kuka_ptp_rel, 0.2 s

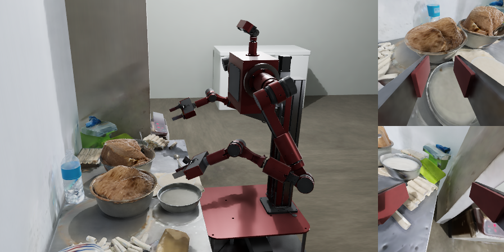R joints 76 -65 -81 -126 17 44 -9, 399 -428 197, 93 -1 -37, 12 -94 31, 92. L joints -64 -63 104 -144 -8 51 -11, 429 407 193, 80 -33 -50, -38 -93 0, 34. Camera 522 1775 917, -10 -93 -34, -99 11 0

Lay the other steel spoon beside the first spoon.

R: PTP_REL {A1 4.63, A2 0.00, A3 -3.45, A4 2.40, A5 2.66, A6 1.34, A7 -5.85}
L: GRIP(34.1)
